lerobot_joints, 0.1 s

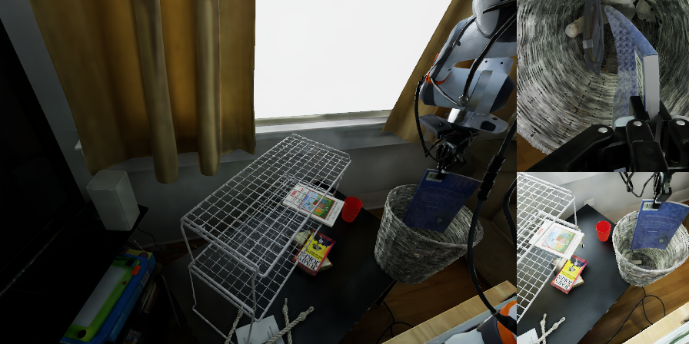R joints 16 32 -56 -123 31 129 60, 408 -333 393, -14 5 -99, 85 -51 -14, 10. Camera 24 455 868, 73 -31 -61, -35 -94 5
{"j1.pos": 15.9, "j2.pos": 31.9, "j3.pos": -55.5, "j4.pos": -122.5, "j5.pos": 31.2, "j6.pos": 128.6, "j7.pos": 60.5, "grip.pos": 11}

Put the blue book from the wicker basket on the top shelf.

{"j1.pos": 21.7, "j2.pos": 21.5, "j3.pos": -61.2, "j4.pos": -120.2, "j5.pos": 23.0, "j6.pos": 122.5, "j7.pos": 60.6, "grip.pos": 0}
